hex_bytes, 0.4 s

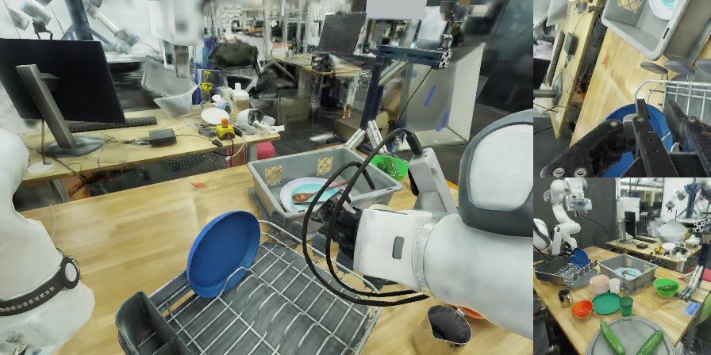R 104 309 341, -39 50 78, 50 82 -27, 23. Camera 546, 1 54 84, 100 -2 0

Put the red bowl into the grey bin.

A459847C94C799C78FBB4
